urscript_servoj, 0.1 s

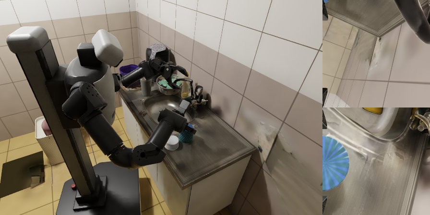R joints -47 -35 55 -105 -69 56 -20, 512 -4 84, 50 46 -73, 68 -73 0, 92. L joints -9 26 12 -114 152 24 61, 528 191 293, 70 -64 -32, 38 -4 92, 92. Camera 228 -883 936, 11 79 -60, 99 -13 0
servoj([-0.8203, -0.6045, 0.9573, -1.8384, -1.2106, 0.9803, -0.3529]) # right
rq_move(1) # right
servoj([-0.1487, 0.4545, 0.2163, -1.9896, 2.6466, 0.4116, 1.0581]) # left
rq_move(0) # left

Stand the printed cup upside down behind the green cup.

servoj([-0.8324, -0.6088, 0.9330, -1.8602, -1.2563, 1.0173, -0.3840]) # right
rq_move(0) # right
